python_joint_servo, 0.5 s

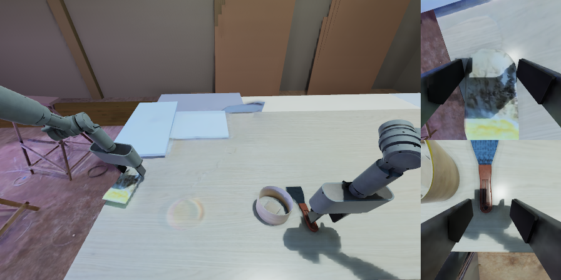R joints 52 50 -26 -103 92 68 61, 579 -342 61, 17 1 -99, 2 -100 0, 60. L joints -75 89 99 -86 -23 -32 -143, 796 335 44, 27 -7 -96, -22 -98 1, 83. Base. Camera 302 -2 578, 80 1 -60, 0 -100 -2
right.servo_j([0.913, 0.880, -0.450, -1.799, 1.602, 1.191, 1.057])
right.gripper.move(0.060)
left.servo_j([-1.313, 1.552, 1.732, -1.502, -0.402, -0.550, -2.495])
left.gripper.move(0.083)
base.move(0.000, 0.000, 0.000)

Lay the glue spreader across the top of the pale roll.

right.servo_j([0.886, 0.879, -0.424, -1.799, 1.629, 1.181, 1.024])
left.servo_j([-1.316, 1.553, 1.733, -1.502, -0.401, -0.552, -2.496])
left.gripper.move(0.043)
